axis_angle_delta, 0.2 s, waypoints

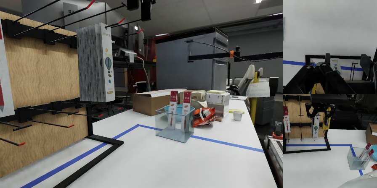R 360 136 396, 0 1 -100, -12 99 1, 53. Camera 191 398 267, 54 -83 -13, -84 -54 -2

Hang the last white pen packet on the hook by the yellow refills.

position: -2.2 -0.2 0.0; rotation: -0.40 0.05 -0.92 1.6; gripper: 5.4
